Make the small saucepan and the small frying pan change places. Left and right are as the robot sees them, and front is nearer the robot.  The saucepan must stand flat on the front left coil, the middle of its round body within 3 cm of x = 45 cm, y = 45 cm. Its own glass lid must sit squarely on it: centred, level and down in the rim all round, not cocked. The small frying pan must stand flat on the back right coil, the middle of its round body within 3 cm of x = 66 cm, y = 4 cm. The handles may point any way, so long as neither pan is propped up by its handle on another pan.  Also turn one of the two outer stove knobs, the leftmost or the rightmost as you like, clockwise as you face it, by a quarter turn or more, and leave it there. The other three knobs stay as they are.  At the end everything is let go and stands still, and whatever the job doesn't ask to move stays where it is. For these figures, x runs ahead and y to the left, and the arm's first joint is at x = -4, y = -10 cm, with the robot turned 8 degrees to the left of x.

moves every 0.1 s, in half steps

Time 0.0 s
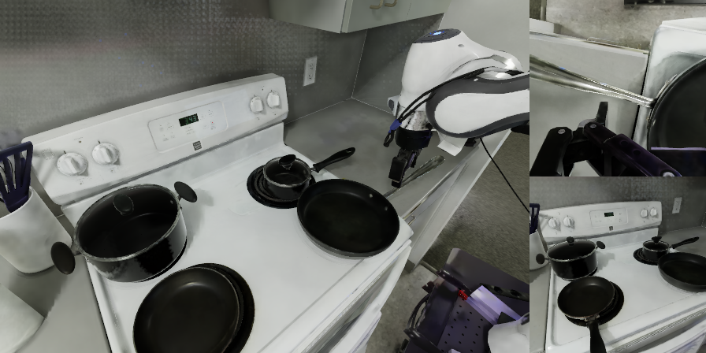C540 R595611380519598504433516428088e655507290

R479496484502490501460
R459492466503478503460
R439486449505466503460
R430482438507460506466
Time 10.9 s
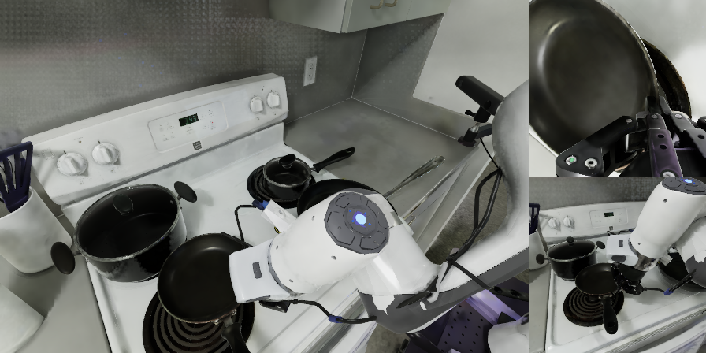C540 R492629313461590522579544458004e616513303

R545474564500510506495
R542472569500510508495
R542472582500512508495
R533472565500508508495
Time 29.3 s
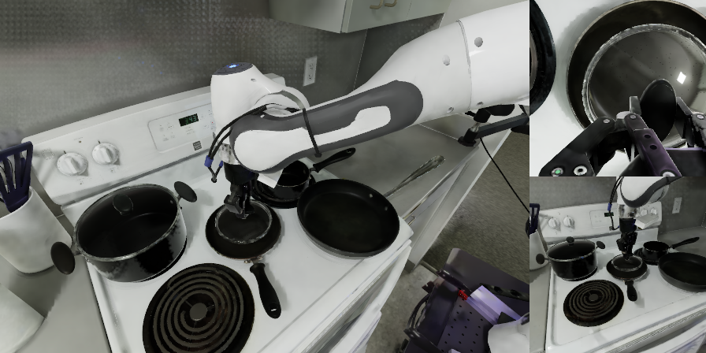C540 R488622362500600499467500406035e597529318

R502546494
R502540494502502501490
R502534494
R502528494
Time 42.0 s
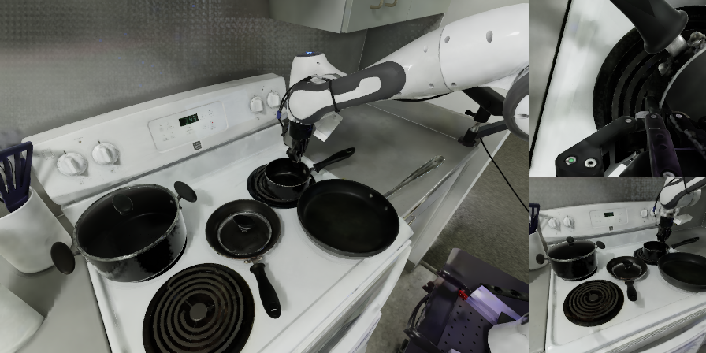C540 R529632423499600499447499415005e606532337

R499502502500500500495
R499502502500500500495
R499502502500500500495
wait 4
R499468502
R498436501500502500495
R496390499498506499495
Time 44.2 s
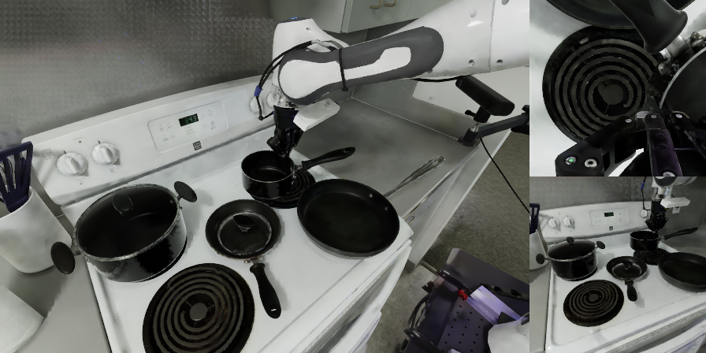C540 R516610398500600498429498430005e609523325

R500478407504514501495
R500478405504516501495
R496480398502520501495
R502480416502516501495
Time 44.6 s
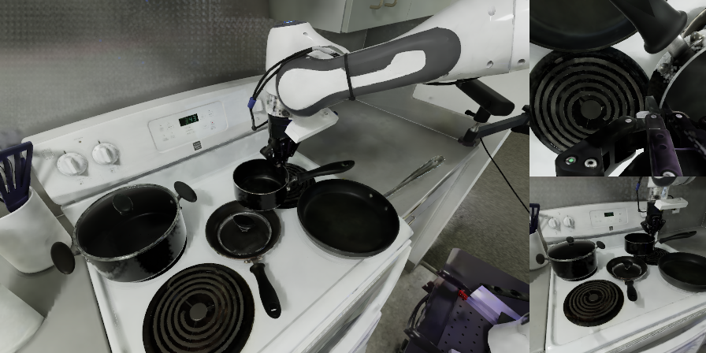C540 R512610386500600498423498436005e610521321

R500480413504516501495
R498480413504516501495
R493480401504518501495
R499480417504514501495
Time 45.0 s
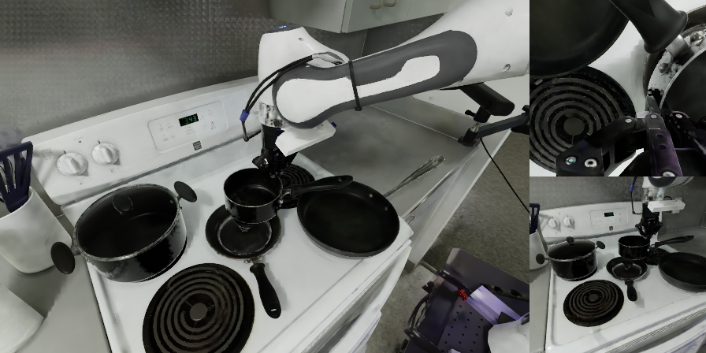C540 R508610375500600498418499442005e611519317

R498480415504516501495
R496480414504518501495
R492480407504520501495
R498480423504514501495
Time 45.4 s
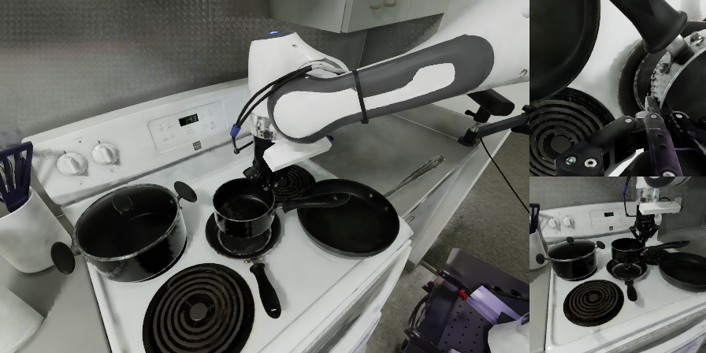C540 R504610364500600498414499449005e611518314

R496480420504516501495
R495480418504518501495
R489480410504520501495
R495480424504514501495
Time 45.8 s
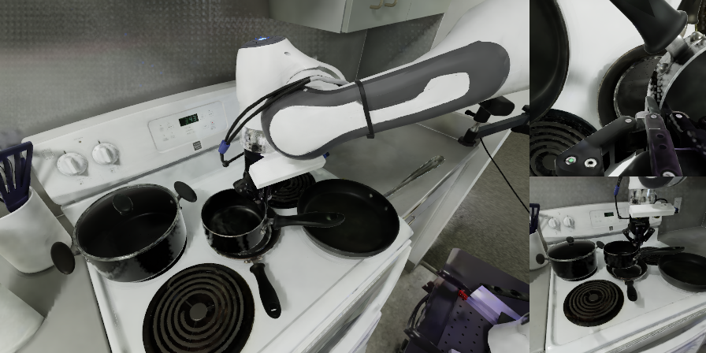C540 R500610352500600498410500457005e610518311

R492480421504516501495
R490480421501518502495
R486480413501520502495
R492480430503516503495
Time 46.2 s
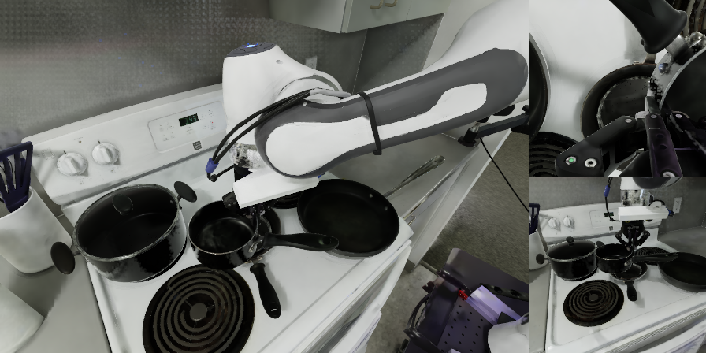C540 R496610341500600498407499464005e609518309

R487480426504516501495
R483482425504518501495
R475482417504520501495
R479482432504516501495
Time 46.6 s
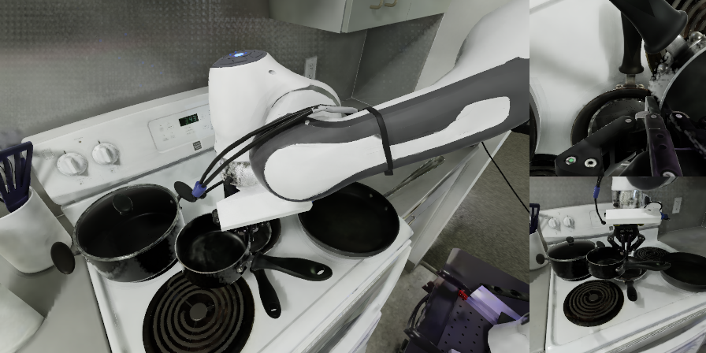C540 R493610332500600499404499471005e608518307

R473482431502516501495
R469484430502518501495
R465484422502520501495
R471484437502516499495
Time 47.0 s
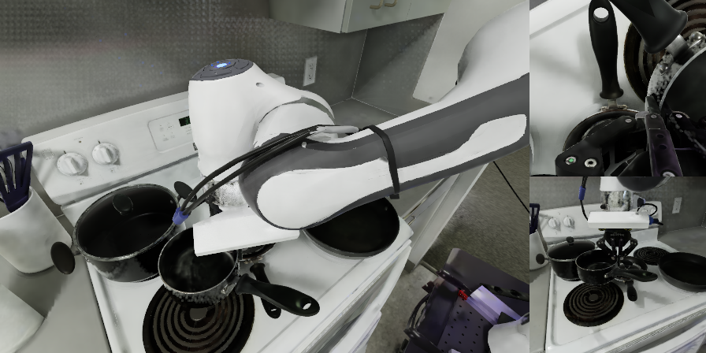C540 R487610320499600499402499481005e605519304

R475504438502514499495
R477522440502516499495
R482528450502514499495
R485548465502512499495
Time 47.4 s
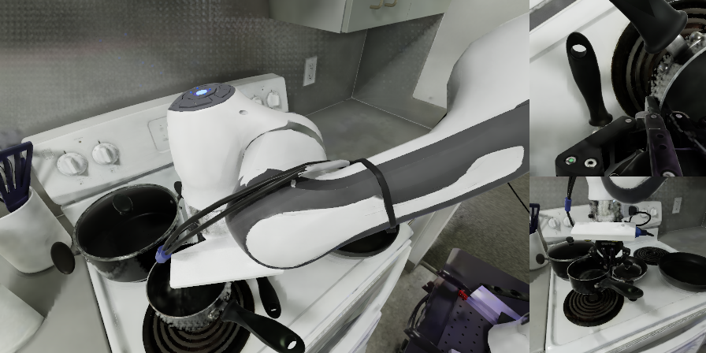C540 R484614311500600498401500488005e602522303

R489556478504508501495
R494548492504506501495
R499544496503506503495
R505536497
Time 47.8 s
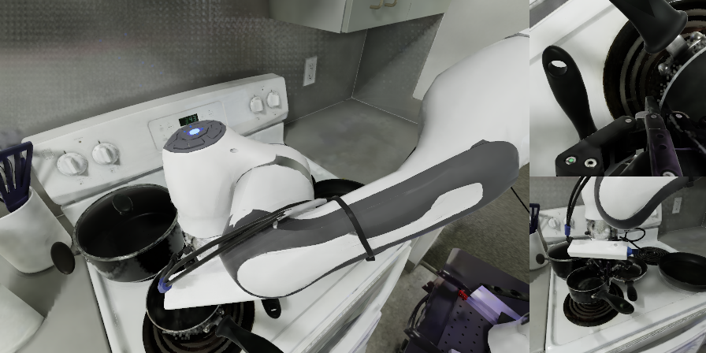C540 R482624310500600499400500491005e598525303

R509528496
R513522497
R513516497
R513504497
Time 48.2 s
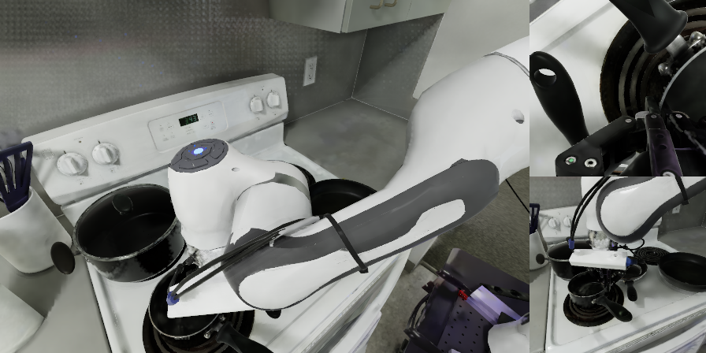C540 R482630309500600498400500492005e596526303

R513500499
R513500499
R513502499
R513504499
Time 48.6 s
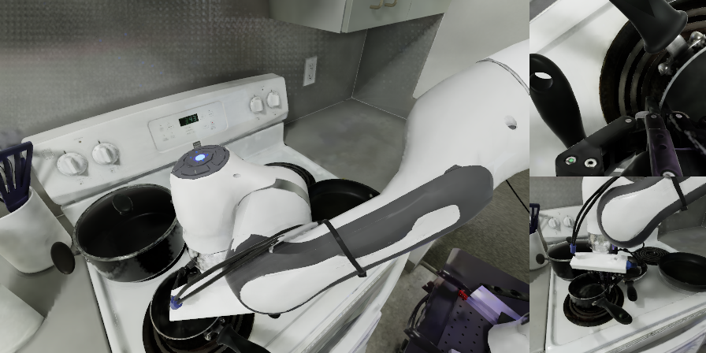C540 R482632309500600498400500492005e596526303

R513506499
R513500499
R513500499
R515500500
R515500500
R515500500
R515500500
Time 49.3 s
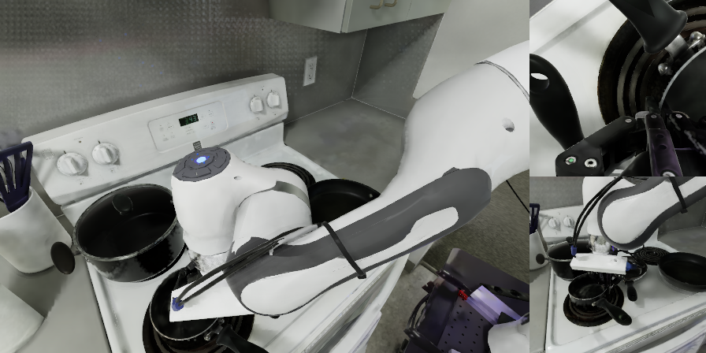C540 R481633309499600499400499492005e595527303

R515500498
R515500498
R515500498
R515500498
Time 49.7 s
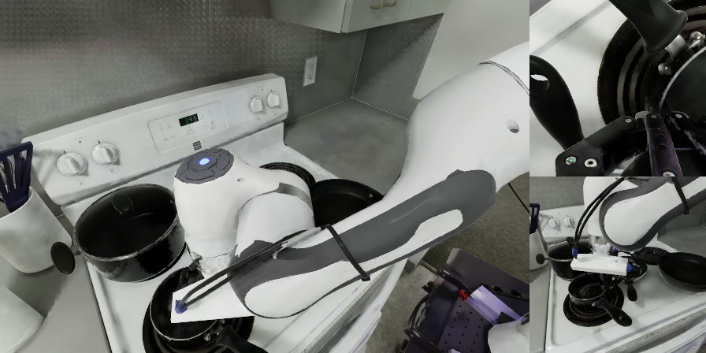C540 R481633309498600500400498492005e596526303

R515500500
R511500499
R506500500
hold
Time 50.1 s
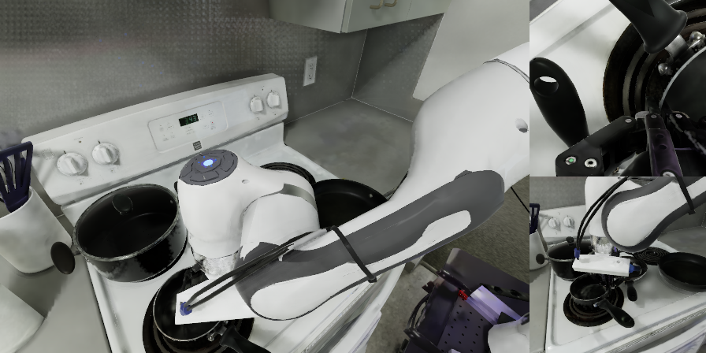C540 R483633309499600500400499492005e597525302

hold
hold
hold
R500500500501502498537
R500500500501502498537
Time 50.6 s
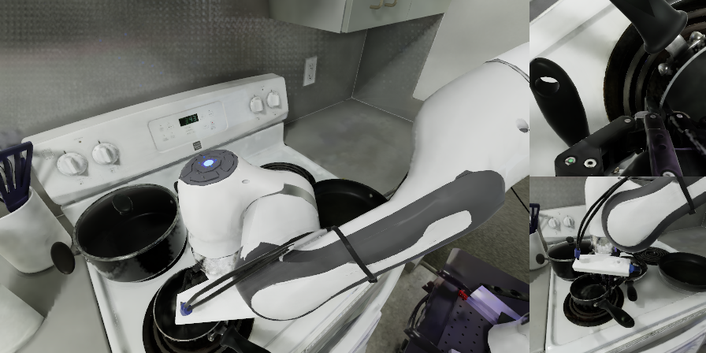C540 R483633309499600500400499492011e597525302

R500498500501502498535
R496496501500500500526
R494496500500500500517
R494496500500500500508
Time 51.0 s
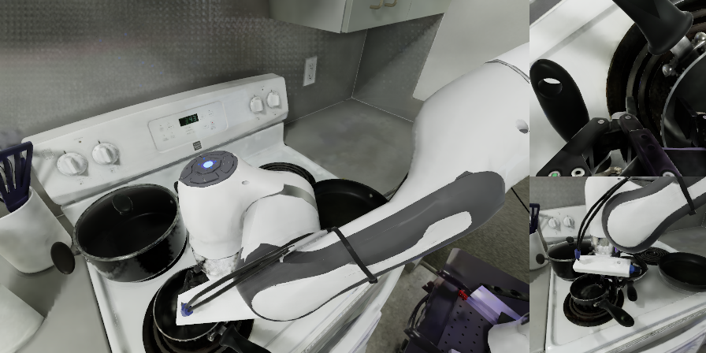C540 R484633309500600500400500493042e597525302

R494496500
R494496500
R494496500
R496498501
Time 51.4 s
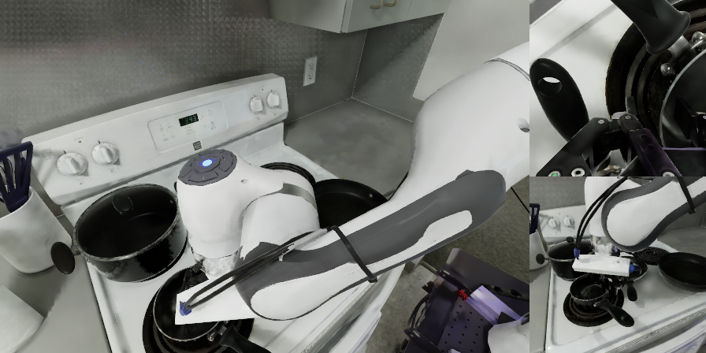C540 R484632309499600500400499493042e597525302

hold
hold
R498504499
R498472499
R498442501
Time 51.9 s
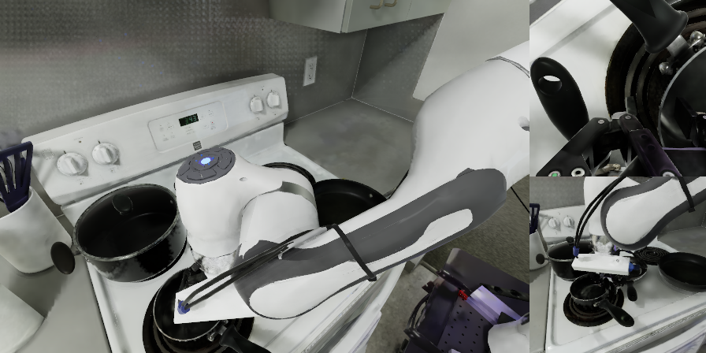C540 R483631309500600500400500493042e597525302

R500416523500486500518
R506400541499472502518
R510418563498458501515
R515444576498450501506
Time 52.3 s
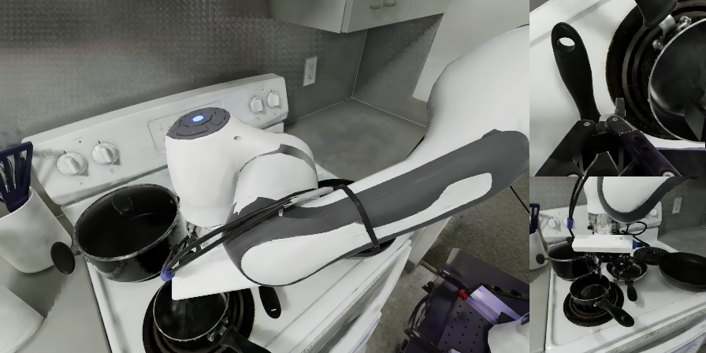C540 R483619315499600501402500481060e599523303

R517472583498446499500
R516490581496446499500
R513496576496444499500
R510496573496444499500
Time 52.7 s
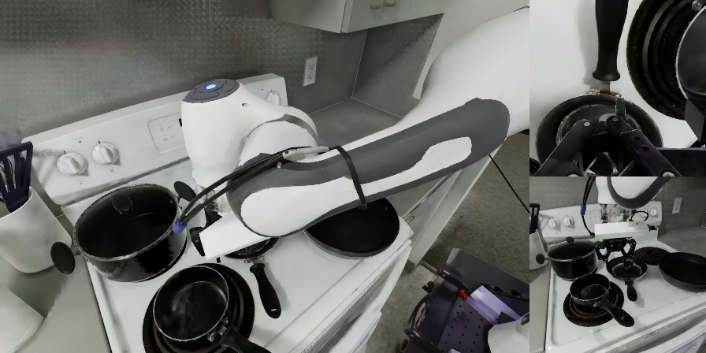C540 R485616328500600502409501458060e601523307

R506496572496442501500
R503496573496442501500
R503498573496442501500
R503498575496442501500
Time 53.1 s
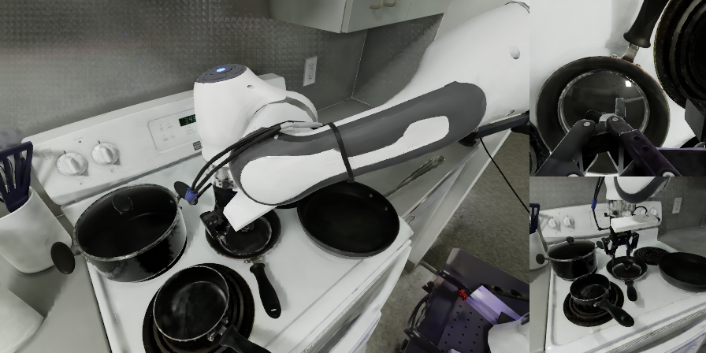C540 R487615340500600501424501436060e601523310

R501498575496442501500
R499498572496444501500
R497498551498458501500
R495498544498462501500
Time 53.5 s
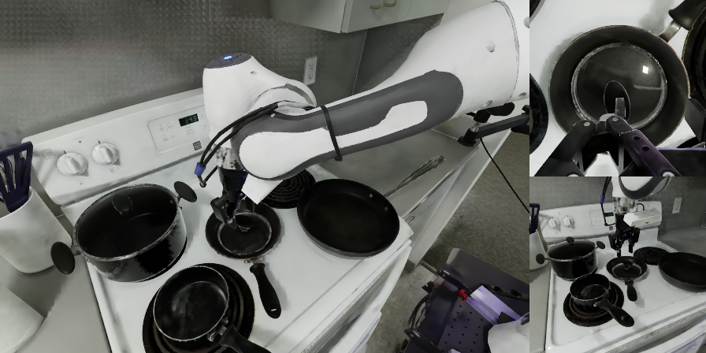C540 R488615350500600501440501420060e601525314

R494500538498464501500
R495500536498466501500
R497500536498470501500
R498500532498474501500
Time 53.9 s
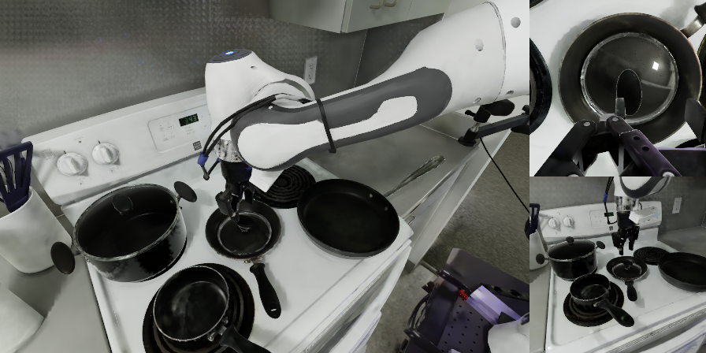C540 R488615356501600501451501413060e600526316

R497500526498476501500
R496500522498478501500
R494500521498480501500
R494500521498480501500
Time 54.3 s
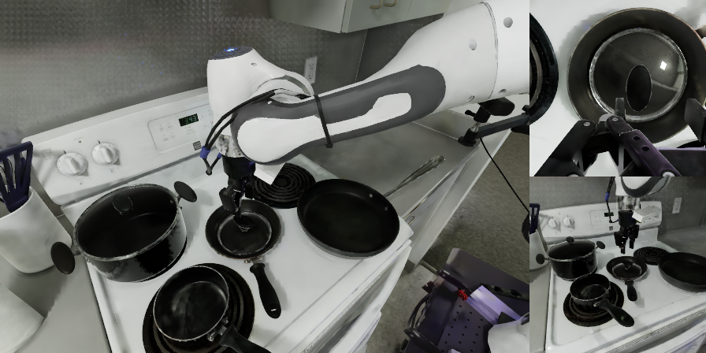C540 R489614359501600501458502409060e600527317

R495500519498482501500
R494500513498486501500
R494500507498490501500
R495500503498492501500
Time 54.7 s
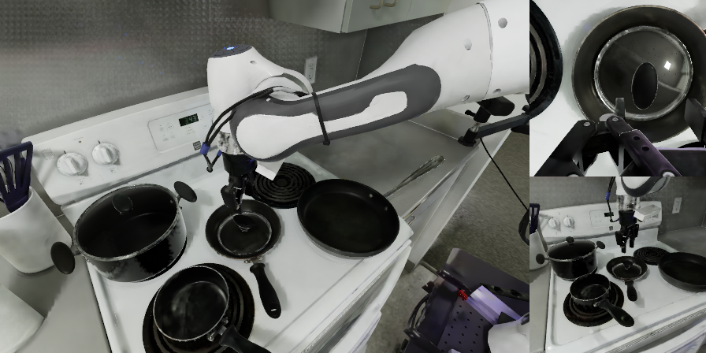C540 R489614361501600501462502408060e599527318

R495502503497494503500
R495502503497494503500
R497502505498494501500
R495502503
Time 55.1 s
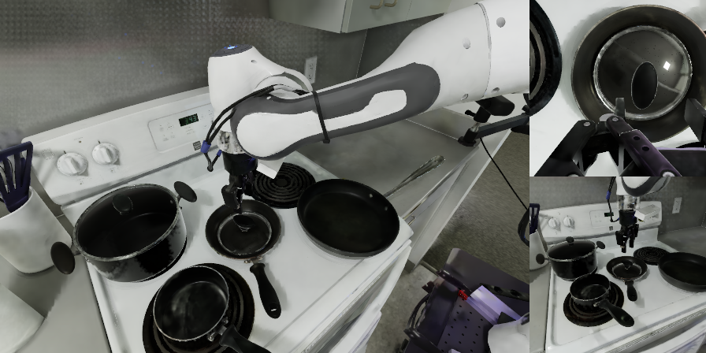C540 R488614361501600500464501407060e599527319

R496500501
hold
hold
hold
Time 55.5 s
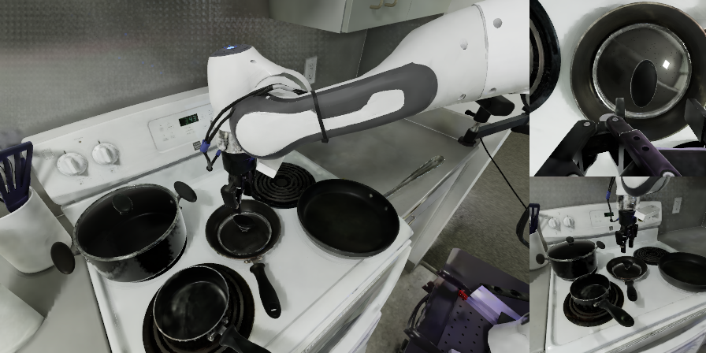C540 R488614361500600500465500406060e599528320

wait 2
R502530501500506500500
R501556502500510500500
R501558502500510500500
R501566502499512502500
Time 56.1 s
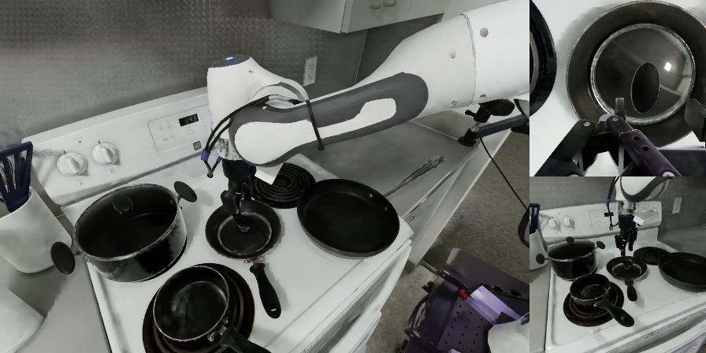C540 R488620361501600499464500407060e598529320

R501562502501514502500
R504554501501514502500
R506548500501514502500
R506538500503512503500
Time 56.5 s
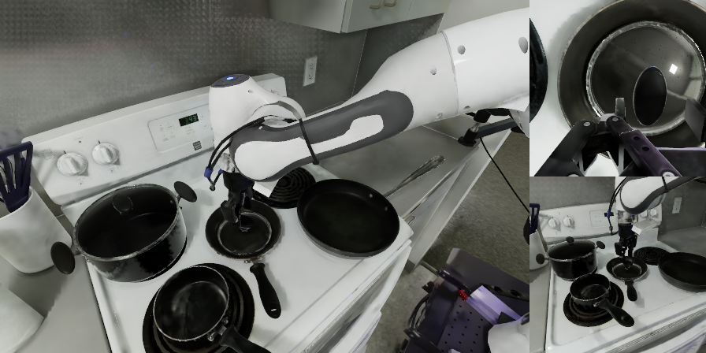C540 R487628361501600499461499408060e596531321

R506532500503510503500
R508526500503508503500
R508524502504508501500
R508524502504508501500
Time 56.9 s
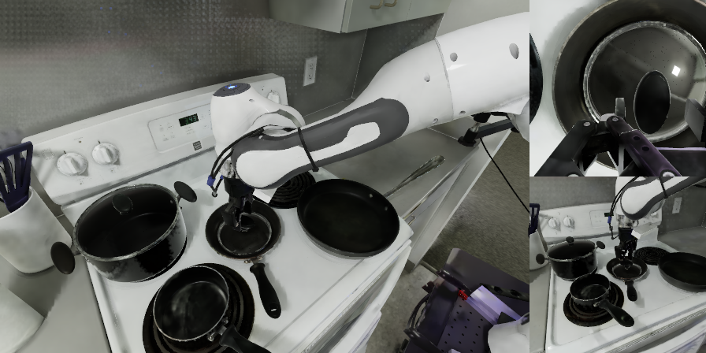C540 R487631361501600499460499408060e595532322

R508524502504508501500
R506524502503506503500
R506518502503506503500
R506512502504506501500
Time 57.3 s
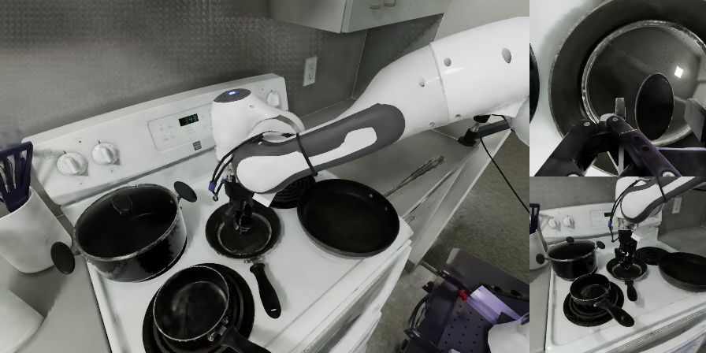C540 R487634361501600499459499409060e595533322

R508506502504506501500
R508504502504506501500
R508504502504506501500
R508504502502506501500
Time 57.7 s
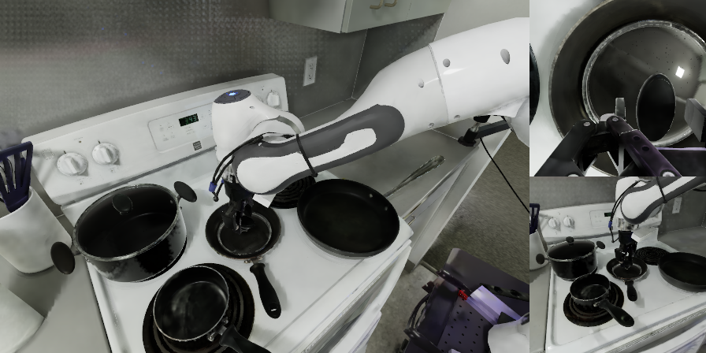C540 R487634361501600499459499409060e595533322

R506502500
R507500498
R505498495
R503496495
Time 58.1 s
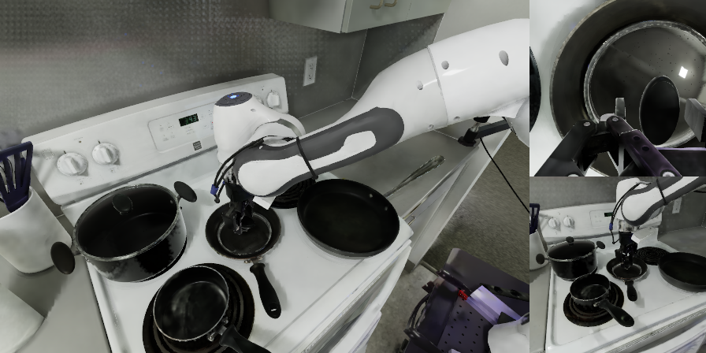C540 R488635362501600500457500410060e595533322

R503494495
R503494497
R502496499
hold
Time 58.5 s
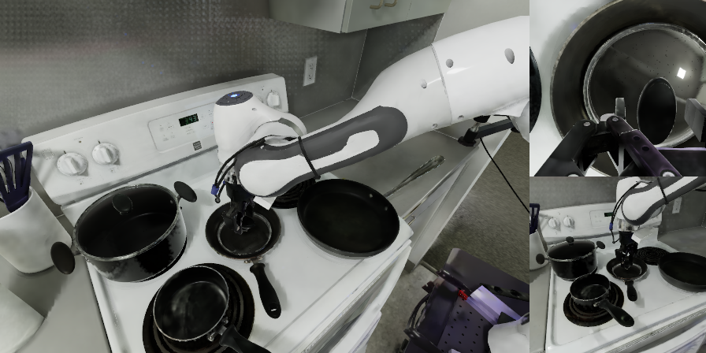C540 R488634361501600500457500410060e595532321

hold
hold
hold
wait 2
R498500499499500502460
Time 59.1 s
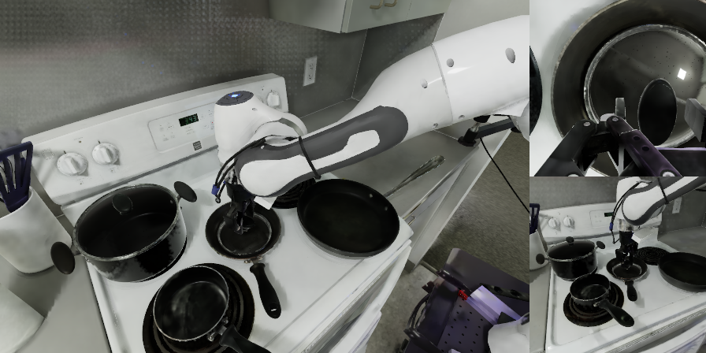C540 R488634361501600500457500410058e595532321

R498500499499500502460
R498500499499500502460
R500500500500500500460
R500500500500500500463
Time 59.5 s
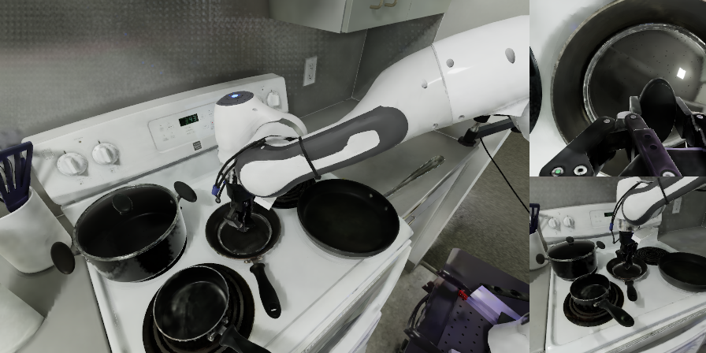C540 R488634361500600500457500410034e596532321

R500500500500500500466
R500500500500500500466
R500500500500500500466
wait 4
R500466500
R500432500
R501386498
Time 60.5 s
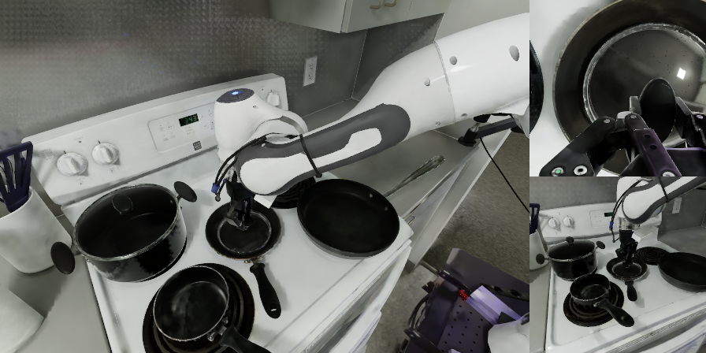C540 R488631361500600501457500410034e596531321

R501348496
R486350461498486499490
R471366428496472499490
R459416404496462499490
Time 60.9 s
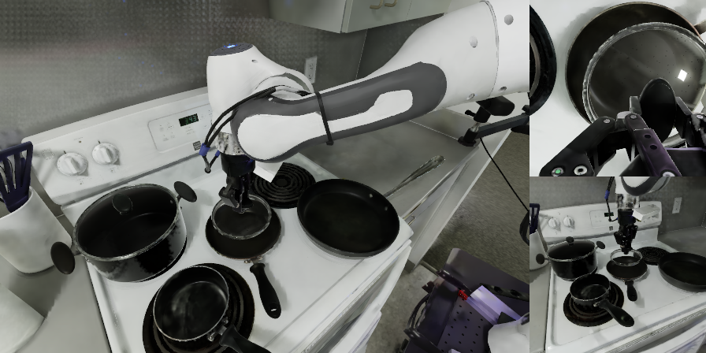C540 R487611357499600501462501407034e600526318

R455458397497456497490
R458486410499458498490
R458498418499458496490
R455498426501458496490
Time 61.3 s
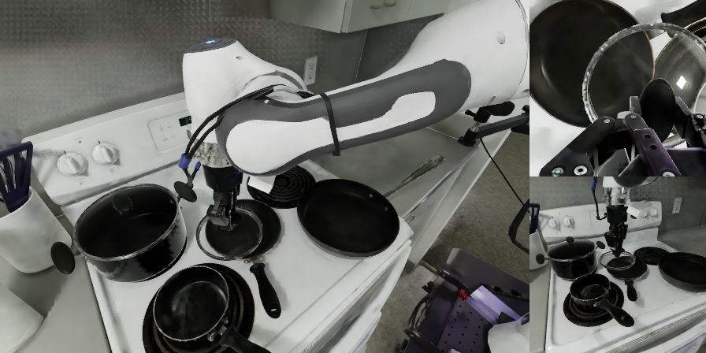C540 R481608340498600499481499402034e599526314

R456498432501460496490
R452496431503460497490
R451496429503458497490
R451494433503460497490
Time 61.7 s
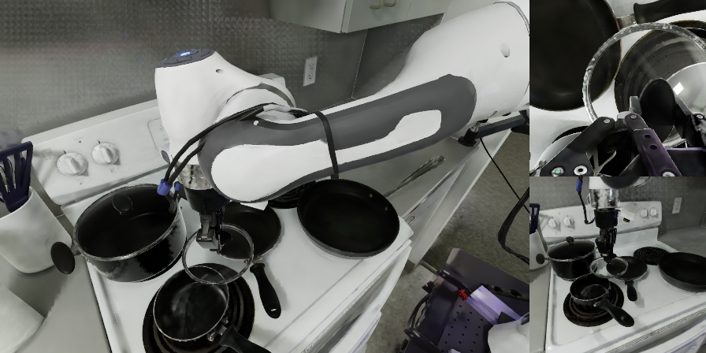C540 R476609327499600499500499400034e595528311

R451496433503462497490
R452500440502466499490
R456500449502470499490
R461502459502476499490
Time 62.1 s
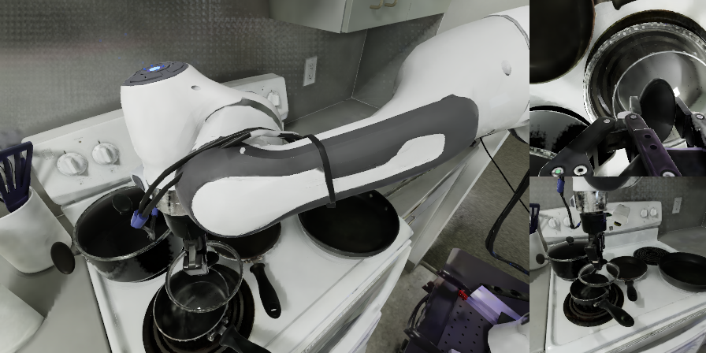C540 R471609316499600499515499401034e592531309

R466504470503484497490
R470504480503488497490
R474504487503492497490
R475504491501494498490
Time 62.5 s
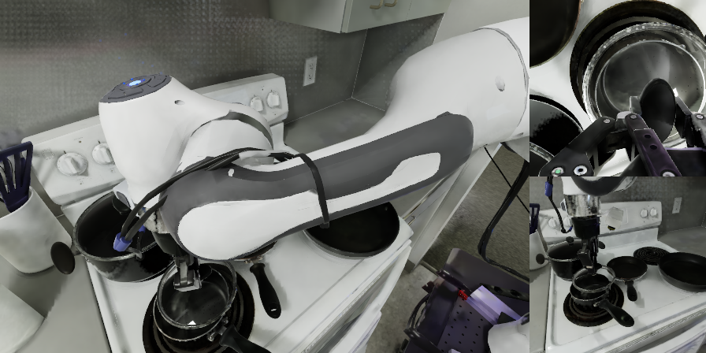C540 R469611310499600499519499402034e589533307

R479504494
R481502495
R481502495
R479502492
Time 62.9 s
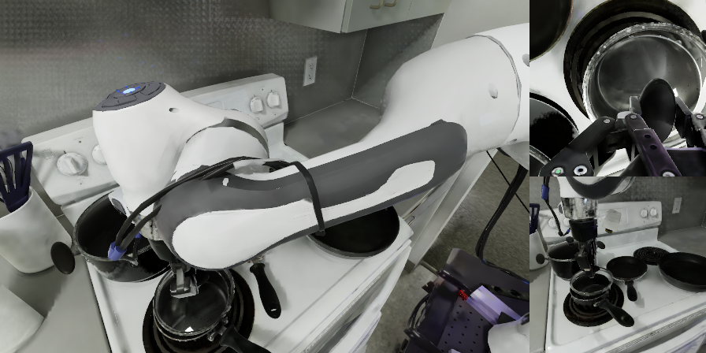C540 R468612308499600499520499402034e588535307

R481500495
R484498500
R486496505
R487494509
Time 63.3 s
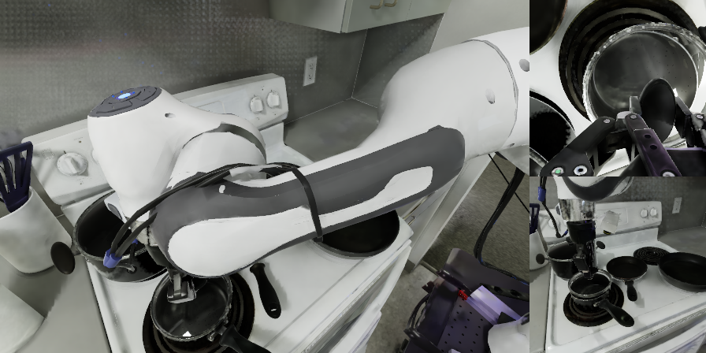C540 R467612307499600498521498402034e587535307

R487494509
R489494510
R488494507
R488494505
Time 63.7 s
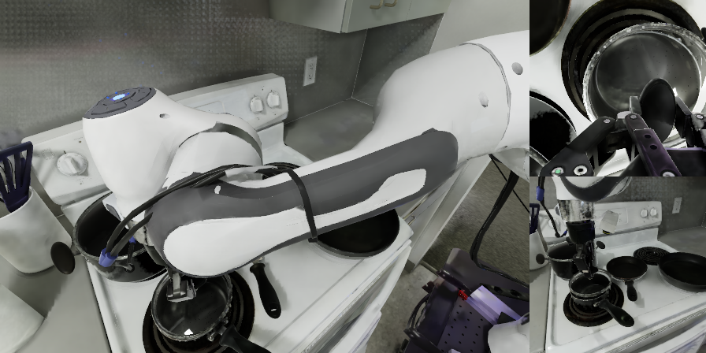C540 R467613308501600499521499402034e586537307

R491492504
R493492502
R498494499
hold
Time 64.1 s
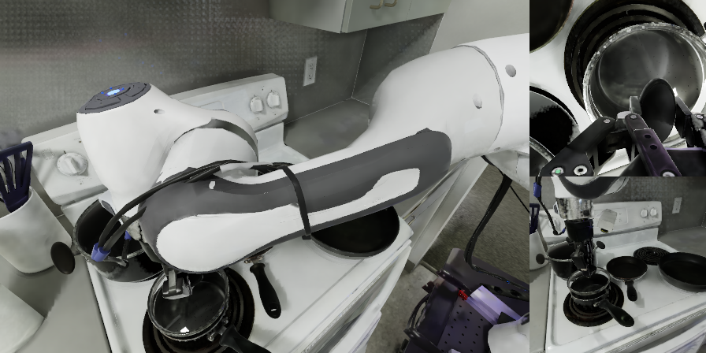C540 R465612308500600499521499402034e585538307

hold
hold
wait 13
R499508502
R499516502
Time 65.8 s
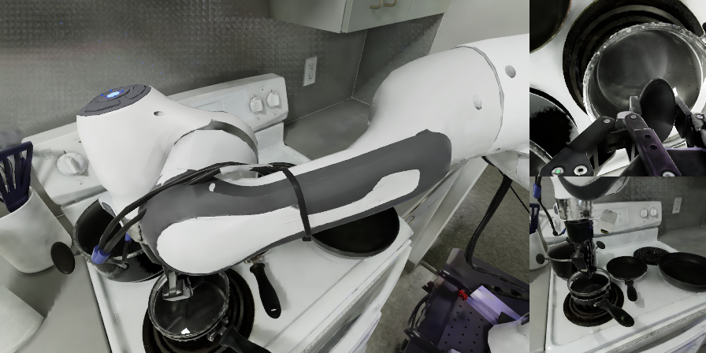C540 R466612308501600499521499402034e585538307

R499520502
R497518503
R495518505
R493518504
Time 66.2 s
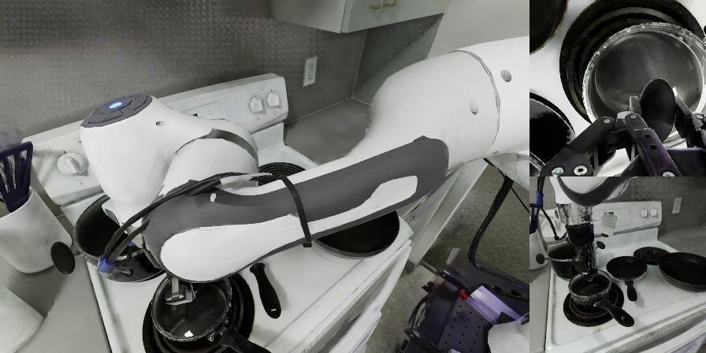C540 R466615307501600499521499402034e585538307

R492514506
R492516506
R492518506
R492516506
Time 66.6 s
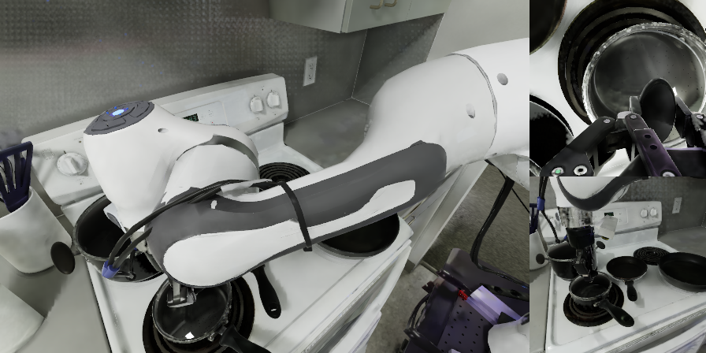C540 R466616307501600500521499402034e585538307

R492512506
R492508508
R492508508
R492508508
